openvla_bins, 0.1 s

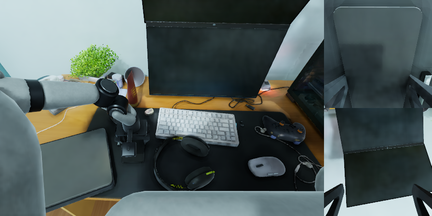R 308 -44 207, -14 -38 91, -99 -3 -17, 89. L -104 129 612, -1 71 70, -100 2 -3, 74. Base. Camera 533, 0 -72 -70

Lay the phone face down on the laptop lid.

128 128 128 128 128 128 253 128 128 127 128 128 127 92 128 128 128
